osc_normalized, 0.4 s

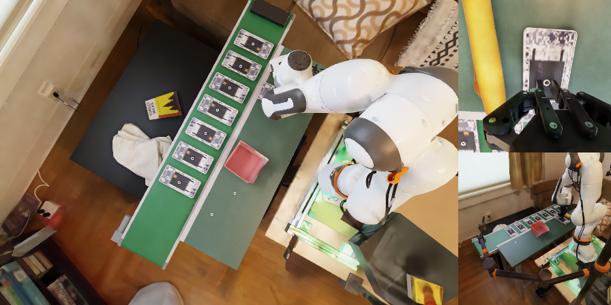R 379 -184 312, -1 0 -100, -12 99 0, 21. Camera 374 217 1407, 5 -8 -100, -85 -52 0

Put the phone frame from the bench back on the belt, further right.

[0.003, 0.002, -0.008, 0.000, -0.004, -0.008, -0.83]
